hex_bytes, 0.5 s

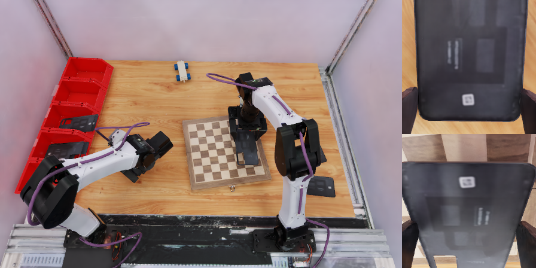R 173 914 503, -1 100 4, 100 1 4, 76. L -205 928 399, -42 80 43, 60 -11 79, 76. Camera 992, 1 87 49, 100 -1 0

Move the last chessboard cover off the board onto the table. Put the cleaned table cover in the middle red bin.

6DC5587F38387FEA1151FAC584B7A38917906B7508
